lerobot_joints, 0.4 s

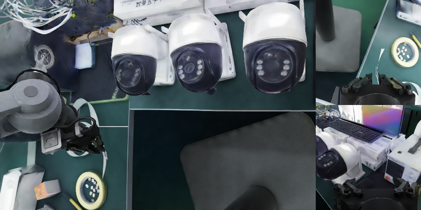R joints 83 -74 -87 116 3 -29 -78, 292 -448 190, 74 31 -60, 38 -92 -1, 89. L joints -48 -72 120 -104 -8 -19 56, 301 211 99, -31 30 -90, -2 95 32, 16. Camera 209 -290 693, 22 44 -87, -27 -83 -49
{"right_j1.pos": 82.7, "right_j2.pos": -74.4, "right_j3.pos": -86.7, "right_j4.pos": 115.8, "right_j5.pos": 3.5, "right_j6.pos": -28.6, "right_j7.pos": -78.3, "right_grip.pos": 100, "left_j1.pos": -47.5, "left_j2.pos": -71.7, "left_j3.pos": 119.5, "left_j4.pos": -104.3, "left_j5.pos": -7.8, "left_j6.pos": -19.3, "left_j7.pos": 56.5, "left_grip.pos": 18}

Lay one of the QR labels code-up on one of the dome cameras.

{"right_j1.pos": 82.7, "right_j2.pos": -74.4, "right_j3.pos": -86.7, "right_j4.pos": 115.8, "right_j5.pos": 3.5, "right_j6.pos": -28.6, "right_j7.pos": -78.3, "right_grip.pos": 100, "left_j1.pos": -45.5, "left_j2.pos": -71.5, "left_j3.pos": 120.1, "left_j4.pos": -103.3, "left_j5.pos": -6.0, "left_j6.pos": -18.9, "left_j7.pos": 55.3, "left_grip.pos": 17}
